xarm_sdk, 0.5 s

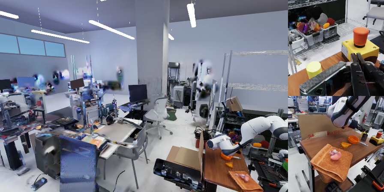R 552 -136 94, -52 -79 -31, -83 55 0, 4. Camera 747 1379 888, 46 -86 -22, -88 -47 0
arm.set_servo_cartesian([552.0, -135.6, 93.8, -179.3, -71.8, -124.0])
arm.set_gripper_position(43)

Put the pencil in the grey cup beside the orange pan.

arm.set_servo_cartesian([549.8, -136.6, 80.6, -181.7, -69.9, -123.3])
arm.set_gripper_position(4)
